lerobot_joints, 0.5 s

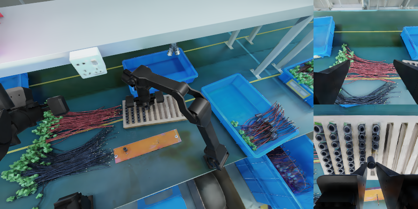R joints 34 127 110 -75 0 41, 351 -66 78, -2 -2 -100, -13 -99 2, 15. L joints 0 71 74 -45 1 0, 353 299 282, 75 -1 -66, -1 -100 1, 86. Camera 0 -16 715, 47 -15 -87, -30 -95 0
{"right_j1.pos": 33.7, "right_j2.pos": 126.8, "right_j3.pos": 110.2, "right_j4.pos": -75.1, "right_j5.pos": 0.2, "right_j6.pos": 41.2, "right_grip.pos": 17, "left_j1.pos": 0.2, "left_j2.pos": 70.9, "left_j3.pos": 73.8, "left_j4.pos": -44.7, "left_j5.pos": 0.7, "left_j6.pos": 0.1, "left_grip.pos": 100}

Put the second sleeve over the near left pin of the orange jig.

{"right_j1.pos": 60.3, "right_j2.pos": 126.7, "right_j3.pos": 112.4, "right_j4.pos": -77.4, "right_j5.pos": -0.1, "right_j6.pos": 61.3, "right_grip.pos": 12, "left_j1.pos": 0.2, "left_j2.pos": 70.9, "left_j3.pos": 73.8, "left_j4.pos": -44.7, "left_j5.pos": 0.7, "left_j6.pos": 0.1, "left_grip.pos": 100}
